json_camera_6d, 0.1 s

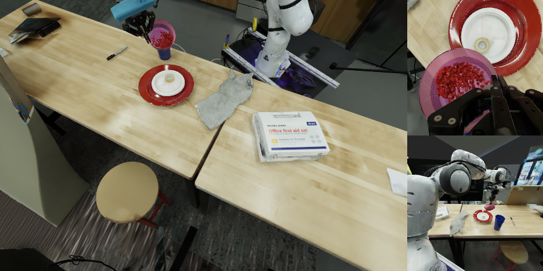R -221 -383 781, 20 45 87, -91 42 -1, 4. Camera 724, 1 -48 -88
{"arm": {"position": [-0.221, -0.383, 0.781], "rotation": [0.368, 0.787, -0.495, -0.908, 0.418, -0.010], "gripper": 0.004}}

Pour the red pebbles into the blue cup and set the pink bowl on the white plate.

{"arm": {"position": [-0.233, -0.420, 0.781], "rotation": [0.361, 0.826, -0.433, -0.919, 0.393, -0.017], "gripper": 0.000}}
